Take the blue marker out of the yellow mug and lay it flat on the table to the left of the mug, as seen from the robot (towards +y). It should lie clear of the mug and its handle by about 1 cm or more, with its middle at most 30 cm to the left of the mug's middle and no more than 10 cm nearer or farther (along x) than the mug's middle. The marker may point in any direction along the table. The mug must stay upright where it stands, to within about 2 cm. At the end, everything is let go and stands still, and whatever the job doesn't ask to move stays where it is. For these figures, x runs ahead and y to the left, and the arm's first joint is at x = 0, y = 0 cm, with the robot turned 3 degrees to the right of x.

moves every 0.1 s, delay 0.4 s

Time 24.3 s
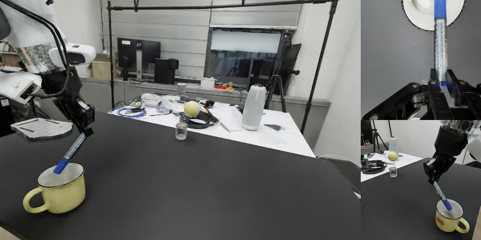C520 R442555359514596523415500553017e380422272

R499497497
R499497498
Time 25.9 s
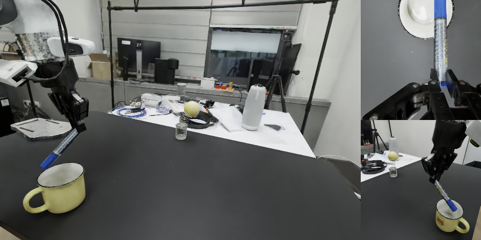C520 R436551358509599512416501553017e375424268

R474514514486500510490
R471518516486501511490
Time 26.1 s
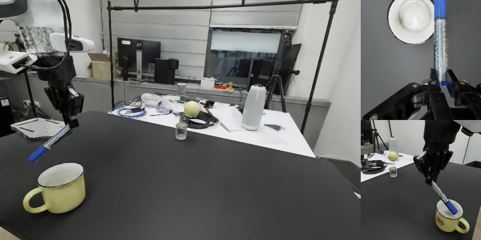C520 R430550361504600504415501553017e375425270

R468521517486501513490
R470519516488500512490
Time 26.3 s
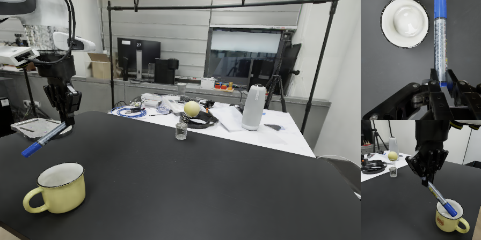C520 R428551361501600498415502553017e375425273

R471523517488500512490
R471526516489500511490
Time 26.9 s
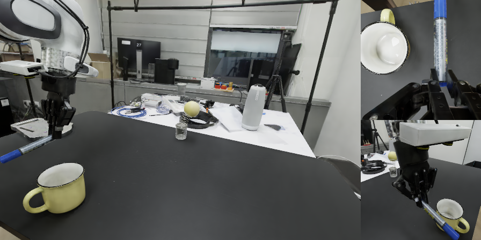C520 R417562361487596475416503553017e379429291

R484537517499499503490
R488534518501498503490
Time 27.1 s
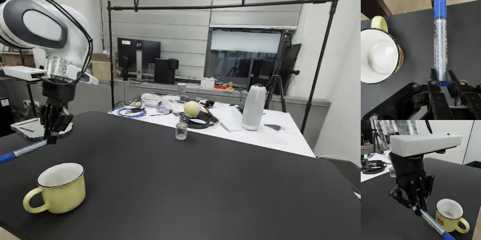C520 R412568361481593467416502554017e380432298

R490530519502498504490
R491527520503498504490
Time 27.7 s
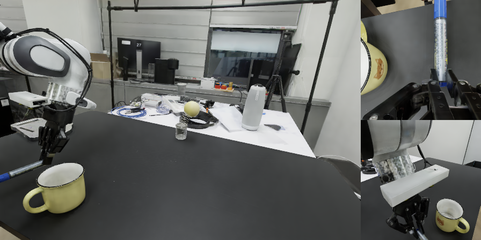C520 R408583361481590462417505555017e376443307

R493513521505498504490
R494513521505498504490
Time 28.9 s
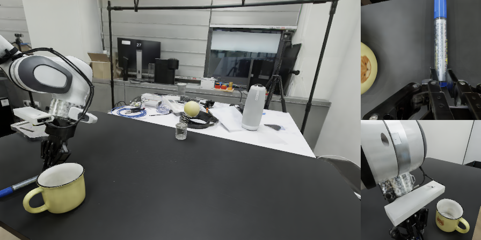C520 R407593360480590460416506555017e374451312

R497501511503499502490
R499501506
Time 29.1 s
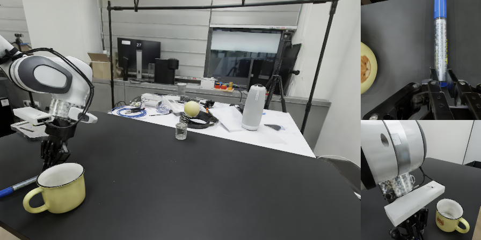C520 R407593361480590461416505554017e374451312

R499501502
hold
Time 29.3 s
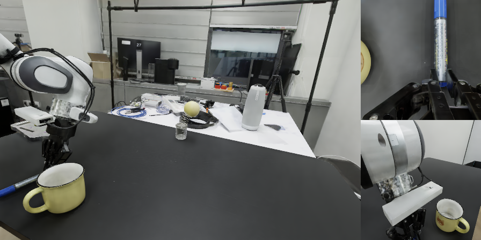C520 R406593364479591464416502554017e374451313

hold
hold
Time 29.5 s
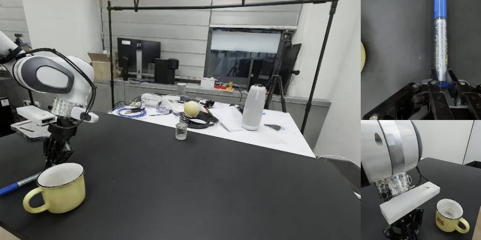C520 R406594366478591465416500554017e375451313

hold
hold
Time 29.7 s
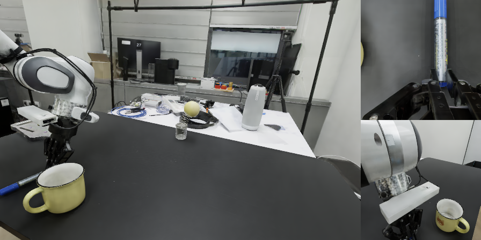C520 R406594366478591465415500553017e375451314

R500498499500500499523
R501498499500500499523
R501495500500500499523
R501493500500500499514
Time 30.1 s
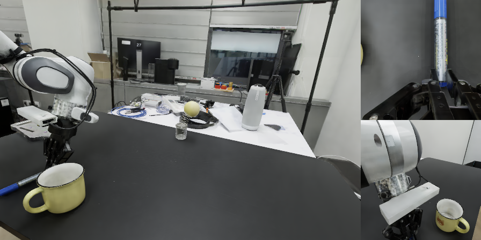C520 R406594366478591465415500553017e375451314

R501482501
R502471502
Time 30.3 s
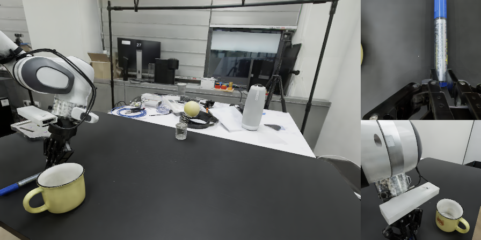C520 R406594366478591465415500553021e375451314

R502451503
R501434501
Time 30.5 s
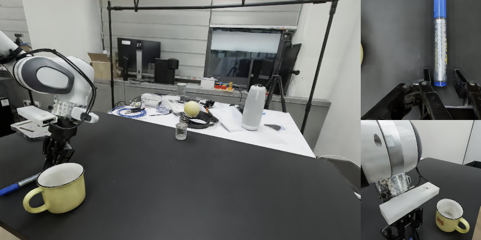C520 R406594366478591465415500553038e375451314

R500423500497502501525
R498420497497503502525
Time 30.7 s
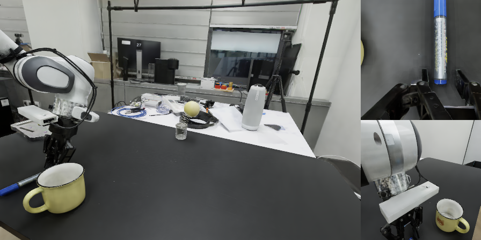C520 R407593367478591466415500553040e375451313

R498433493497503502540
R497447490496503502534
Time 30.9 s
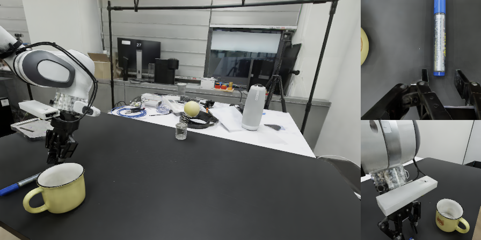C520 R408586370481592467414501552040e375448311

R497467486496502502524
R498482484496502501515
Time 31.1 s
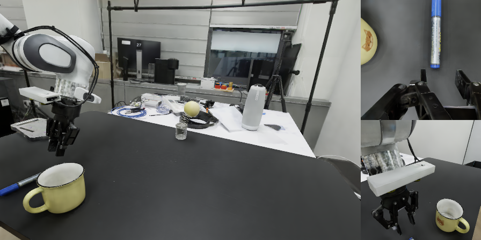C520 R409578372481592467414501551048e376444308

R498491483496502500505e501493492
R499494483495502499500e500495493
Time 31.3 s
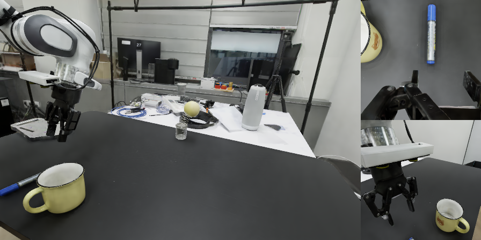C520 R409566374479592468415499552073e378438304

R499495484495502499500
R499495486496502499500
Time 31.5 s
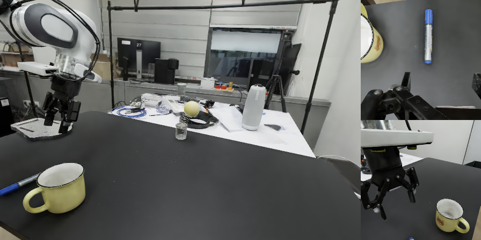C520 R409563374478592468415498552085e379436303

R500495489497501500500
R500496492
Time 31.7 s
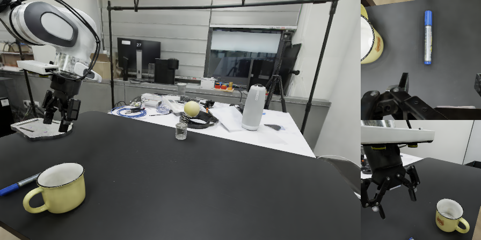C520 R409563373478592468415498552087e380436303

R499496496
R499497498
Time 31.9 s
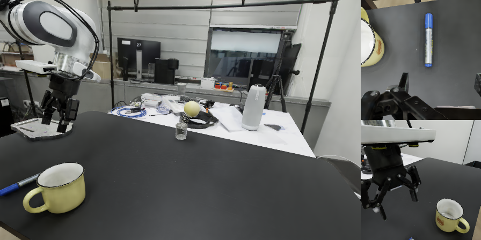C520 R408563372478592467415499553087e379436302

R499498500
hold
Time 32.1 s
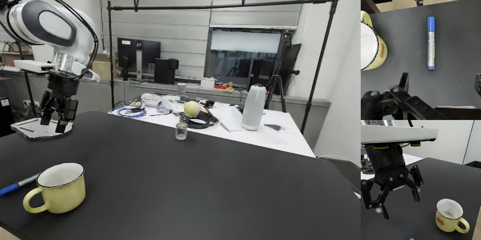C520 R408562370479591465415501553087e379435302

hold
hold
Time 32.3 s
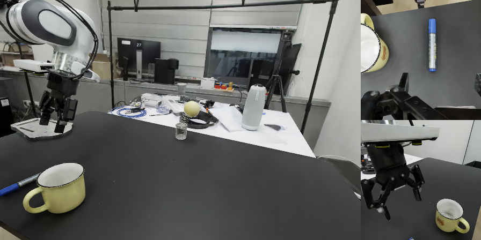C520 R409562370479591465415501553087e379435302

hold
hold
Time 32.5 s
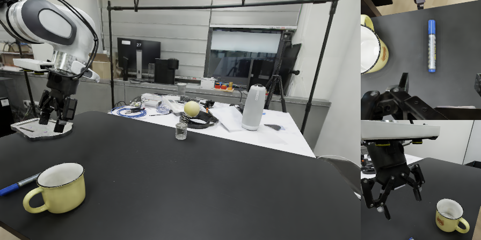C520 R408561370478591465415500553087e380435301

hold
hold
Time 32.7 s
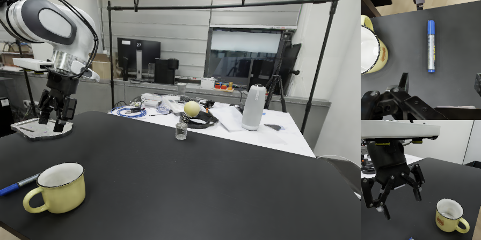C520 R408561370478591465415500553087e380434301

hold
hold
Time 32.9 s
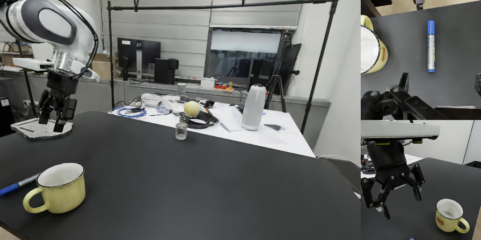C520 R408561370478591465415500553087e380434301

hold
hold
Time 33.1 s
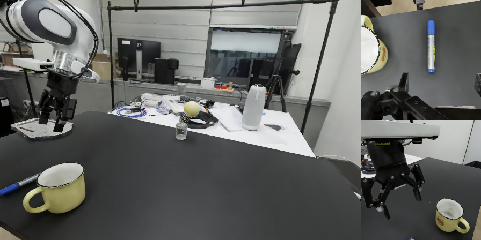C520 R408561370478591465415500553087e380434301

hold
hold
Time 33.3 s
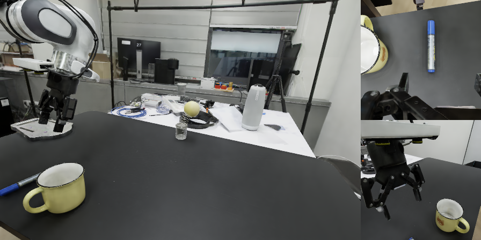C520 R408561370478591465415500553087e380434301

hold
hold
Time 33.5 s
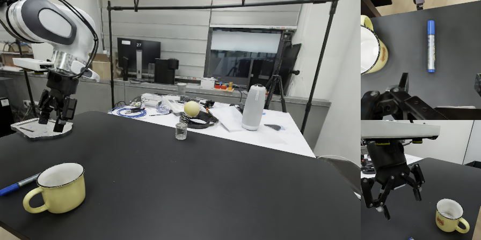C520 R408561370478591465415500553087e380434301

done
